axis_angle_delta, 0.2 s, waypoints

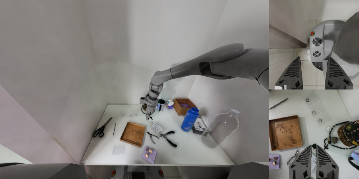R 363 -94 54, 4 7 -100, 88 -47 0, 17. L -53 224 -292, 18 0 -98, 0 -100 0, 119. Base. Camera -114 23 631, 87 0 -50, 0 -100 0

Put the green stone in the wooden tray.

right position: -2.7 2.7 0.0; rotation: -0.01 0.00 1.00 12.0; gripper: 1.3
left position: 0.0 0.0 0.0; rotation: -0.07 0.77 -0.64 0.1
base: 0.0 0.0 0.0
